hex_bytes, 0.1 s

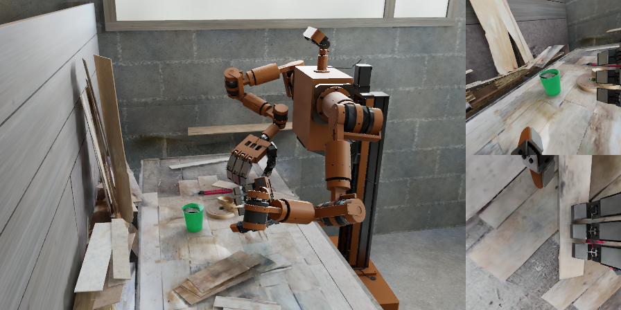R 108 808 1898, 20 93 31, 98 -21 -1, 63, tips -133 -47 136, -163 -119 133, -142 -149 131, -117 -174 118. L 6 741 1406, -93 35 -11, -21 -29 93, 121, tips -132 37 143, -216 178 107, -191 209 105, -161 232 94. Camera 851, 0 34 94, 100 0 0

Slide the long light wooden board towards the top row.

7F380080D8088037FC73980080080080F80E7F4800800800800800800800800800800800800000800800800800800800800800800800800800
